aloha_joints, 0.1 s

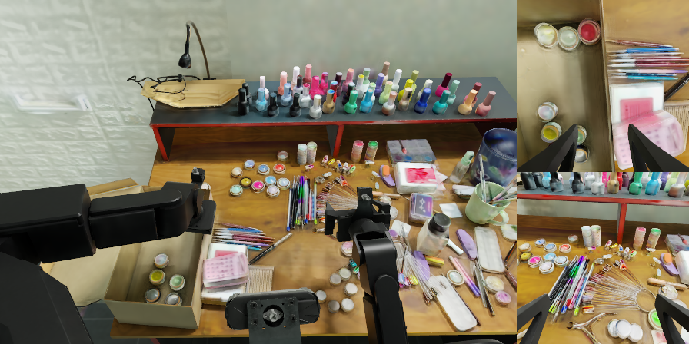R joints -4 6 -1 -121 -5 -1 53, 446 -227 158, 95 1 -32, 1 -100 1, 99. L joints 84 -35 -97 114 100 67 -56, 432 133 140, 22 -5 -97, -21 -98 0, 47. Camera -42 19 855, 66 -4 -75, -9 -100 -2
[1.459, -0.614, -1.699, 1.984, 1.741, 1.163, -0.984, 0.47, -0.064, 0.098, -0.021, -2.108, -0.091, -0.011, 0.926, 0.99]

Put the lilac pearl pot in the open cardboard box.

[1.464, -0.537, -1.680, 1.894, 1.729, 1.140, -0.967, 0.47, -0.064, 0.098, -0.021, -2.108, -0.091, -0.011, 0.926, 0.99]
